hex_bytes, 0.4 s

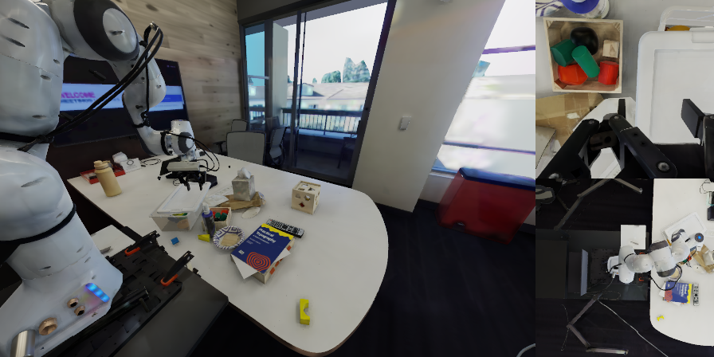R -388 442 798, 0 100 1, -100 0 -5, 60. Camera 655, 0 44 90, 100 1 0

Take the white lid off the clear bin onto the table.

5BE80391A7F98007E8514
